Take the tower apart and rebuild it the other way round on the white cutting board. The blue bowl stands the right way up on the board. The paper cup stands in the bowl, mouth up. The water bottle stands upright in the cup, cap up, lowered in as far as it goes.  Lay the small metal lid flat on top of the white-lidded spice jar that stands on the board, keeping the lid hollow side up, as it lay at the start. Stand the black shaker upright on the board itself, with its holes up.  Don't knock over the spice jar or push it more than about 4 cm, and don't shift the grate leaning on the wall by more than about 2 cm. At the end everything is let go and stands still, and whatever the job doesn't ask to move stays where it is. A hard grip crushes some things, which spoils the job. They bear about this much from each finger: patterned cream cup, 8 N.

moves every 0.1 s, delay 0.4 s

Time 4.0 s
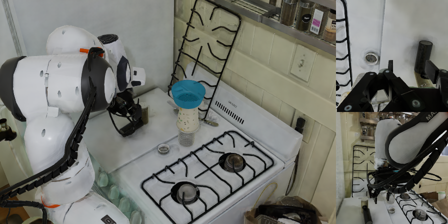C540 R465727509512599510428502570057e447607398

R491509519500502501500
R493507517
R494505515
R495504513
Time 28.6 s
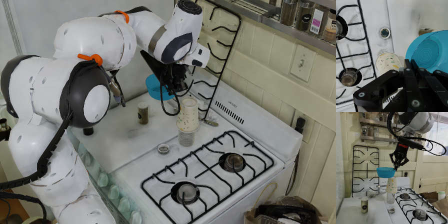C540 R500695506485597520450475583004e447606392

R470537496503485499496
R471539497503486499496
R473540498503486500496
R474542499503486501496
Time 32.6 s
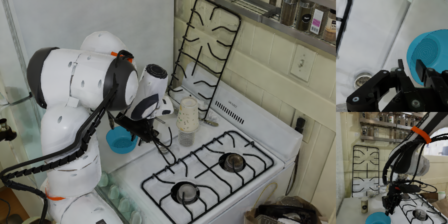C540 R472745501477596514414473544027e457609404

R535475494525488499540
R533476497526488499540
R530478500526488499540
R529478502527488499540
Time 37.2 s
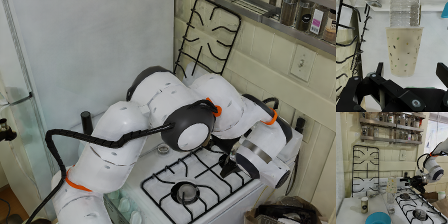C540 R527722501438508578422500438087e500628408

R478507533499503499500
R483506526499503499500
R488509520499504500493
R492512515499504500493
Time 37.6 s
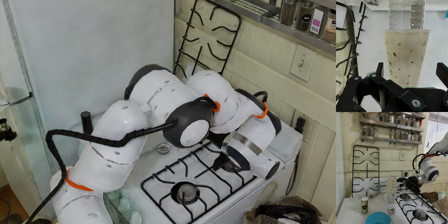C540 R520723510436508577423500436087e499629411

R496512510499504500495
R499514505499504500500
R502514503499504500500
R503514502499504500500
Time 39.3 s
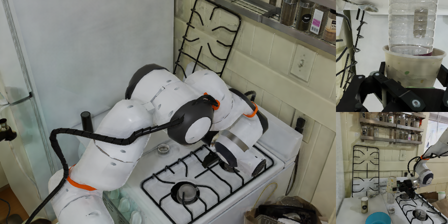C540 R514730518437508577422500437081e500632415

R499506500
R499506500
R499487500
R498469500
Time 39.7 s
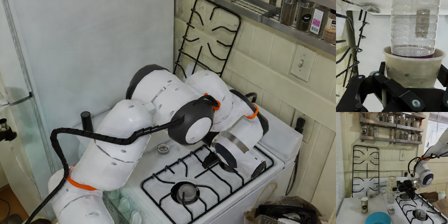C540 R515730518439507579421500438081e500632415

R498450500
R498433500
R496422499
R493419496
R490420494
R488422493
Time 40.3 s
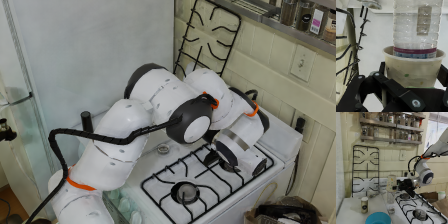C540 R516726519439508579421501439081e498630414

R488443493
R488463492
R488480493
R489489493499499503500
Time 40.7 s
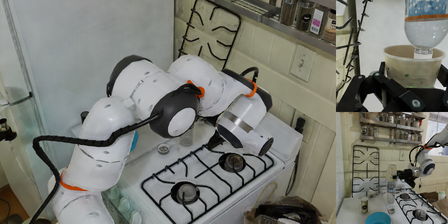C540 R517707520439509579421502439081e490622410

R491491494499499503500
R492489495
R493489496
R495490497
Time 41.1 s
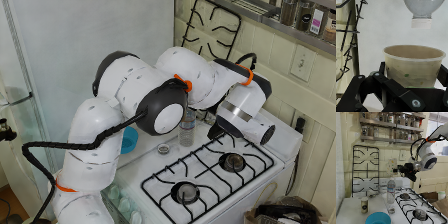C540 R517697519439510579421502439081e485617406

R497493497
R499496498
hold
hold
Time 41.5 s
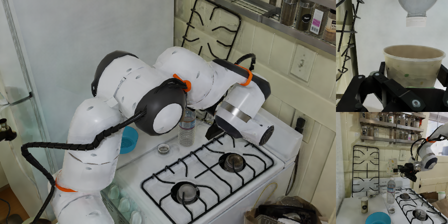C540 R515696519438509578421500438081e484617406

R501502500
R501502501
R501501501
R501501501
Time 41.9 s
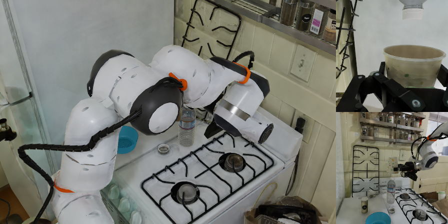C540 R514694518438509578421500438081e482616405

R501501501
R501501502
R501501502
R501501502
R501501502
R501501502
R501501502
R501501502
R501501501
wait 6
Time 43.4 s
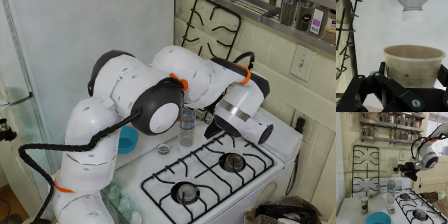C540 R514695518438509578421499438081e483616405

R493501495495501506500
R486501490491503513500
R479502486486504519500
R473501482484504523500
R471498479483505524500
R470496478483505524500
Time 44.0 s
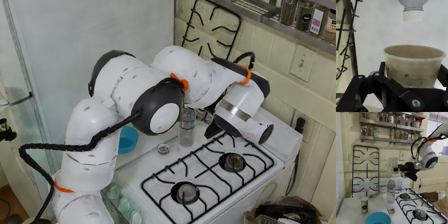C540 R514695518438509578421497438081e483616405

R469495477483505523500
R469495476482505523500
R469495476482505524500
R469495477482506524500
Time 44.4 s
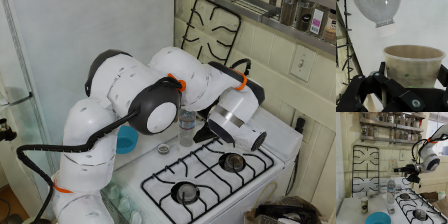C540 R509697515439507579423472442081e481615404

R469496478482506524500
R469497478482505524500
R470498480482505524500
R471499482482505523500
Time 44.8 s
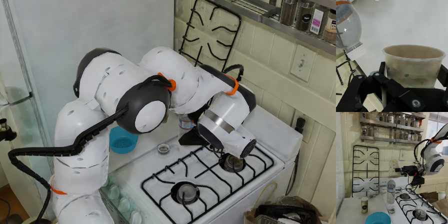C540 R502698510440505580431446451081e475612401

R472500484482505523500
R472501485482505523500
R472502486482505524500
R473503488482505524500
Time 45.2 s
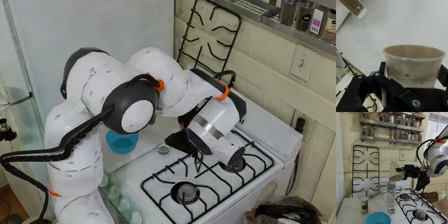C540 R495698506441504581445424464081e470610398

R474504489481505524500
R474505491481505523500
R475506492481505523500
R475506493481505523500
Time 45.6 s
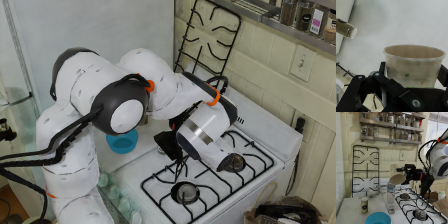C540 R488699503443503582465409478081e465608396

R476507494482504524500
R477508495482504524500
R478509496482504524500
R478510497481504524500
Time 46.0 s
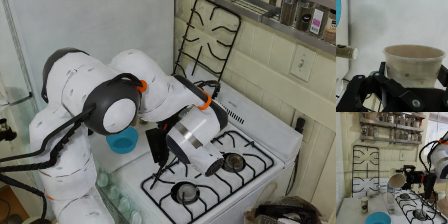C540 R483701502444502583484402492081e462607394

R478510499482504524500
R479510500482504524500
R479511501482504524500
R480512502482504524500
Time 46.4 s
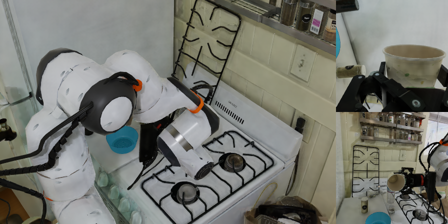C540 R477703501446502584509401507081e460607394

R480513504482504525500
R481514505482504525500
R482516507482504525500
R483518508482504526500
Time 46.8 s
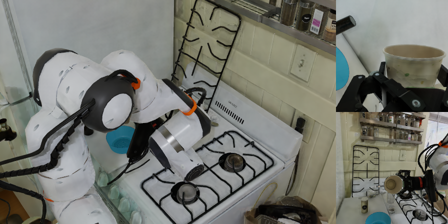C540 R471706503448501585535409523081e459607395

R483519509483503526500
R483520510483503526500
R484521510483503526500
R484521511482503526500
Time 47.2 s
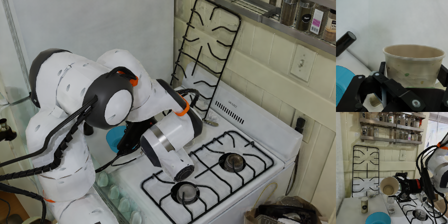C540 R467708505450502586553422533081e458607396

R485521512482503526500
R485520513482503526500
R485520514483503526500
R485520514483503527500
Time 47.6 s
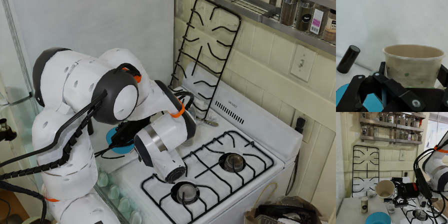C540 R462713509452502588573446541081e460608399

R485526513483503525500
R486533512484503524500
R490540508488502517500
R494543504491501511500
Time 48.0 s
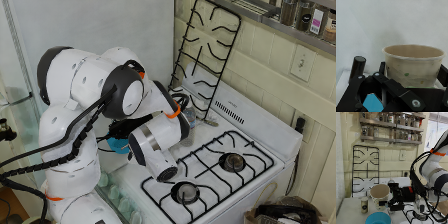C540 R458717512454502589585472545081e462609403

R498542502493501507500
R500531502495501504500
R501526501497501502500
R502522499
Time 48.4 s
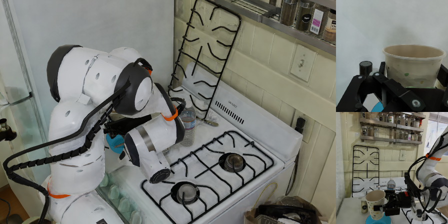C540 R454724515455503589589494545081e466612409

R501520498
R501518497
R500517497
R500516497
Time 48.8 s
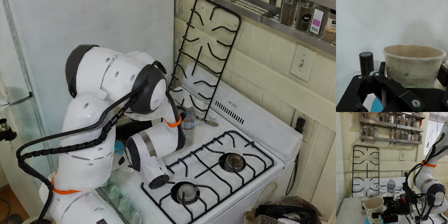C540 R453732516455505589589499545081e472616416

R500515496
R499515496
R499512496
R498509496
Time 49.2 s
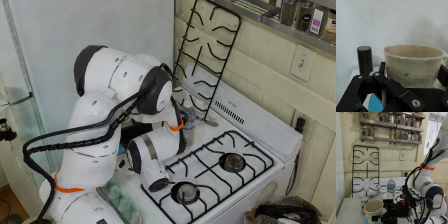C540 R454736517456505590590499544081e475619419

R498506495
R498506495
R498506494
R498506494
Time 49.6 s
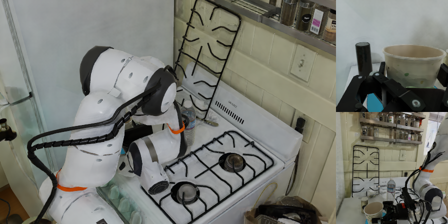C540 R454739517457505590590499543081e478621421

R498506494
R498506494
R498505495
R498504496
R498501498
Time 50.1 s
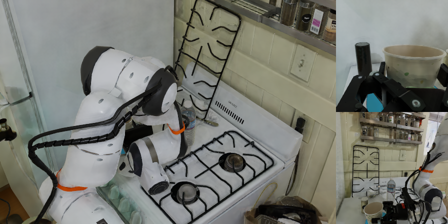C540 R454739517457504590590499543081e478621421

R499498500
R499497501
R500497501
R500497501
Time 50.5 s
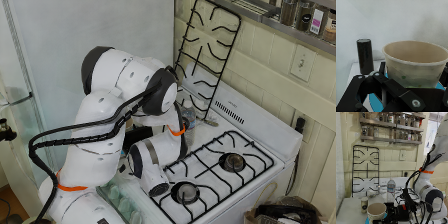C540 R454741516456506590590500544081e478621422

R500497501
R500497501
R500497501
R500497501
R500497501
R500497501
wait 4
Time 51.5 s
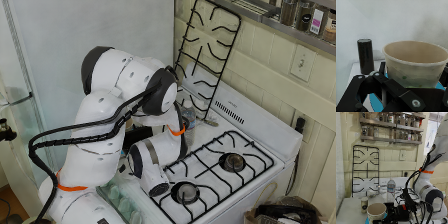C540 R454740516456505590590500544081e478621422

hold
hold
hold
R500501499500500500507
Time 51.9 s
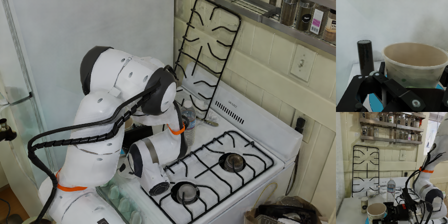C540 R454740516456506589590500544081e478621421

R501501498500500500507
R507500485500500500505
R514499471
R518498467
R524494461
R525491458
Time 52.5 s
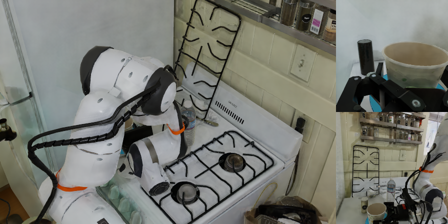C540 R453740516455506589589500545088e478621421

R522489461
R530477474497499497500
R538464486492497492500
R545451500487495487500
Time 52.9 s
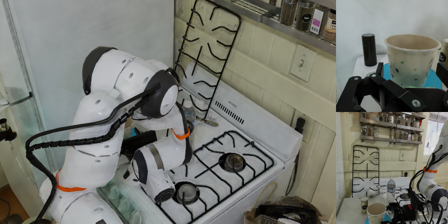C540 R457742509454508589589500546088e479620419

R549441509484494484500
R547440513483494483500
R543445514483494483500
R537456513482494483500
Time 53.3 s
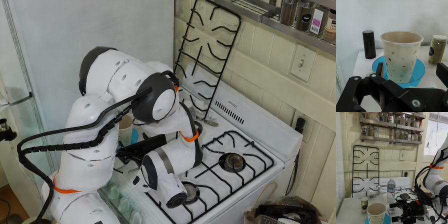C540 R467739500453514587588500548088e476615410

R533467512482493484500
R531476512482493485470
R529482513482493486470
R528486513482493486473
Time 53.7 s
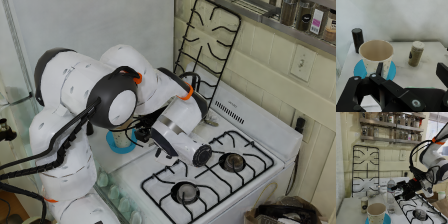C540 R482722503452538579584493554088e459607396

R528488513481493486483
R527489513481492487493
R527490513481492487500
R527493513481492487500
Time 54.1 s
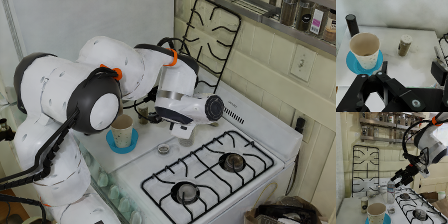C540 R492712506456561566578489561069e452606391

R527496513481492488500
R527498513481492489500
R526500513480492490500
R518504510485493495500
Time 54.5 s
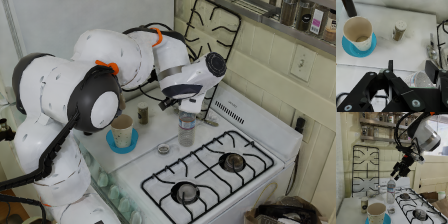C540 R501706508466580550572488568057e452606392

R516505509486494496500
R515507507486494497500
R515506505485494496500
R510507505488495499500
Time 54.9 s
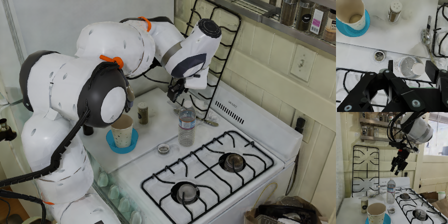C540 R509701511479592533566488574057e455607395

R508508505489495500500
R508509503490495500500
R508510502490495500500
R508509502489495499500
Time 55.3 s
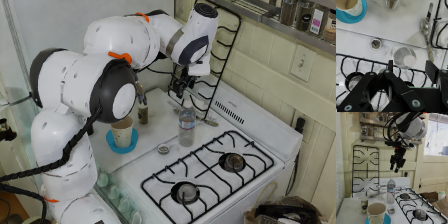C540 R514699512487597522563491577057e459608399

R508509502489495499500
R507510502490496500500
R504511502492497502500
R502513500493497503500
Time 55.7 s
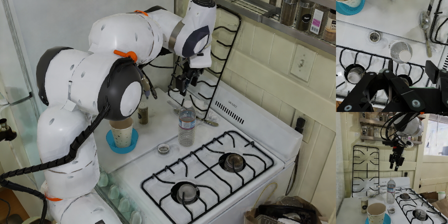C540 R516698513492599515560492580057e461609402

R501513499494498504500
R500514498495498504500
R499513498495498504500
R500512499496498504500
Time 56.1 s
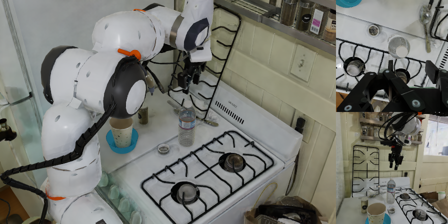C540 R518696514496599510558494581057e463609404

R500508500497498503500
R500504501
hold
R500498499
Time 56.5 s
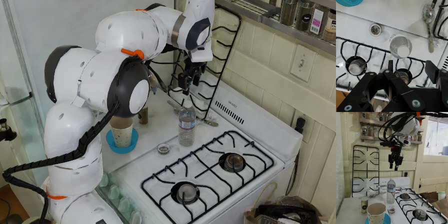C540 R518698514494600507558498581057e464610406

R499497498
R499498498
R499499498
R499499497
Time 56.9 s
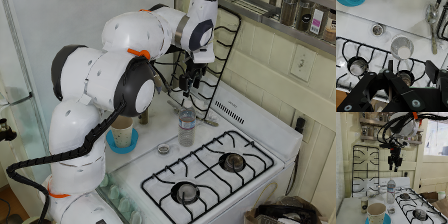C540 R519700515492600505557501582057e466611408

R499499497
R499499497
R499499497
R499499497
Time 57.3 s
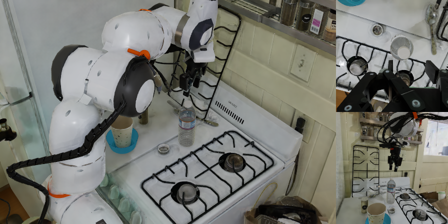C540 R519700515492600505557501582057e466611408

R499500497
R499500498
R499501498
hold
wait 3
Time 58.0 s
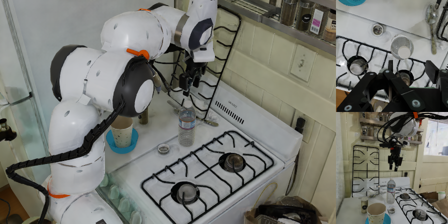C540 R518700514492600505557500582057e466611407

hold
hold
R500514502
R499525504
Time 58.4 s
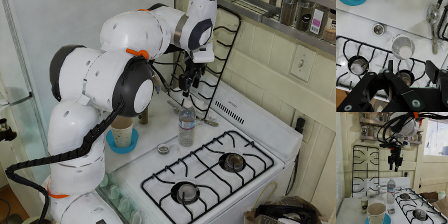C540 R518700514492600504557501582057e466611407

R498532505
R498529506
R499526508
R500523509
R501520509
R501519508
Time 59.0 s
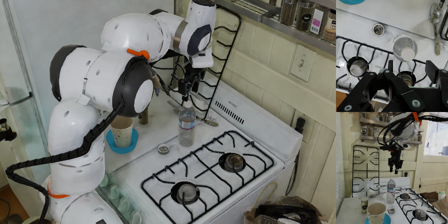C540 R518705513492600504557501582057e466611407

R501517508
R501515508
R501515508
R502515508
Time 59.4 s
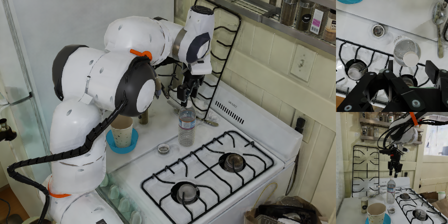C540 R517711513492600505557501582057e467612409

R502513508
R503510507
R503508507
R503506507
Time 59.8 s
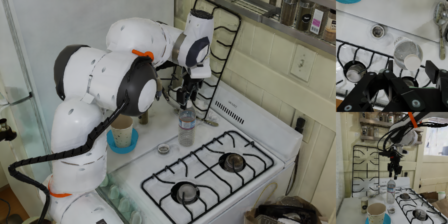C540 R516714514492600505557501582057e468612409

R503505507
R503505507
R502505506
R502504505
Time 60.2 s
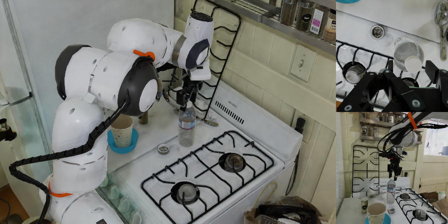C540 R516716514491600505557501582057e468612410

R502502504
R502499503
R501498503
R501498501
